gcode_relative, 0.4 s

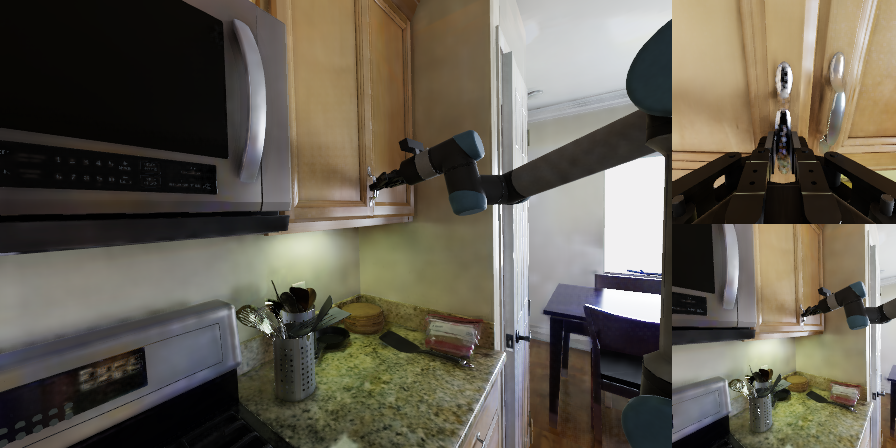R 655 -97 600, 97 -4 -25, -4 -100 0, 13. Camera 188 626 520, 66 -75 -4, -75 -66 -3

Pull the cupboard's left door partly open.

G91 G1 X-60.5 Y20.2 Z0.1 A0.1 B0.1 C-6.0 S0.0
